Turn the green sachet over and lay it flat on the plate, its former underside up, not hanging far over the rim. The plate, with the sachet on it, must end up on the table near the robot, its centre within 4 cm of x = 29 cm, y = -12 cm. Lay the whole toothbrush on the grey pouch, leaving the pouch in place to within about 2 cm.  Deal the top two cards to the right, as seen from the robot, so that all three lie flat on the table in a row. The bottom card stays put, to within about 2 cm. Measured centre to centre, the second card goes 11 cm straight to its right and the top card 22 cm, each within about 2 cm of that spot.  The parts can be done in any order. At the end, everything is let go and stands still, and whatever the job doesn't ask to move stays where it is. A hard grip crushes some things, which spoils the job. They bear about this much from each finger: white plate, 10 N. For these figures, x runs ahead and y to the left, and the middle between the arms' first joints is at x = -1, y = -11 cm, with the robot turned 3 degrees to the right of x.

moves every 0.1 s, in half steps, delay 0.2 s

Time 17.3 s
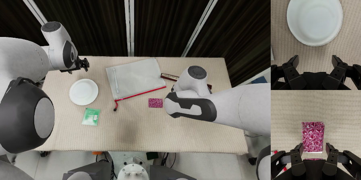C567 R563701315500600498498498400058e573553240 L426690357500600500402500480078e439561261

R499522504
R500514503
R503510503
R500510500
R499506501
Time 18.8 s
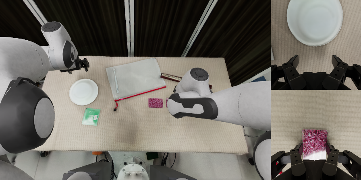C567 R566704316500600498498498400054e575555243 L426690357500600500402500480078e439561261

R500496500
hold
hold
hold
hold
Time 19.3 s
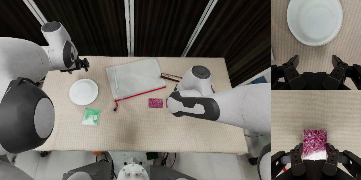C567 R566700316500600498498498400054e574553240 L426690357500600500402500480078e439561261

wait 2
R533498499
R565496498
R608494495
R619492495500502500490
R593506495
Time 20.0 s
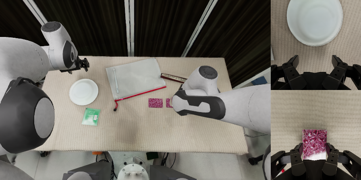C567 R579700316500600498498498400054e577553239 L426690357500600500402500480078e439561261

R565520498
R523528500
R510524501
R503514500
R501512501
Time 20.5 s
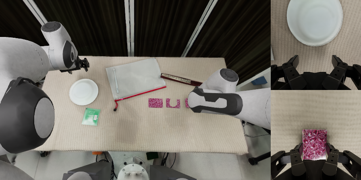C567 R594704315499600498498498400054e583555241 L426690357500600500402500480078e439561261

R501506501499500499514
R501502501499500499514
R499464501500500497514
R496430499501500499505
R445422490
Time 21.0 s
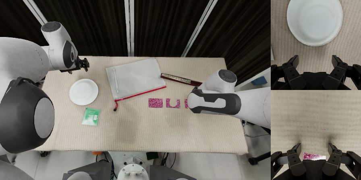C567 R594705315499600498498498400068e582555240 L426690357500600500402500480078e439561261

R400446481
R366486481499504501500
R371498484
R378500485501504499477
R374498484501504499477
